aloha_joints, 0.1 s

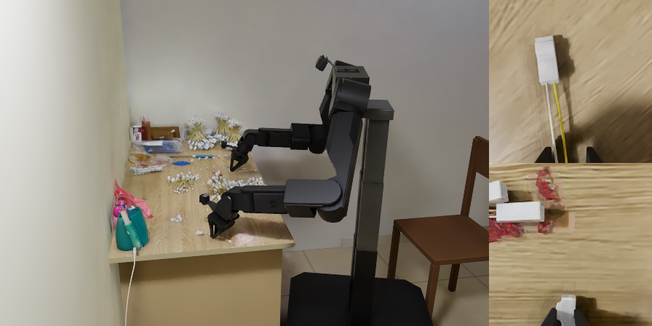R joints -16 27 18 -86 -30 0 66, 474 -267 14, 46 12 -88, 25 -97 0, 9. L joints 13 -47 -22 85 46 -14 -56, 427 360 16, 40 -19 -90, -42 -91 0, 19. Camera 123 1777 798, 13 -93 -34, -99 -14 0
[0.226, -0.814, -0.392, 1.479, 0.811, -0.238, -0.978, 0.19, -0.276, 0.477, 0.307, -1.507, -0.532, 0.009, 1.149, 0.09]

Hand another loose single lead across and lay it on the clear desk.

[0.222, -0.819, -0.385, 1.485, 0.814, -0.236, -0.972, 0.21, -0.278, 0.478, 0.305, -1.509, -0.536, 0.008, 1.152, 0.00]
